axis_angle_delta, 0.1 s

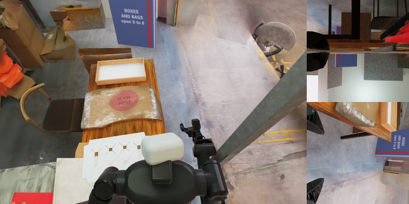R 494 -234 125, 82 11 -56, 15 -99 2, 92. L 2 421 27, 98 19 -1, 1 0 100, 2. Camera -113 19 1376, 54 1 -84, -1 -100 -1

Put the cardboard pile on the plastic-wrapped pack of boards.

left position: -0.3 0.6 0.2; rotation: 0.32 -0.93 0.19 0.5; gripper: 0.0
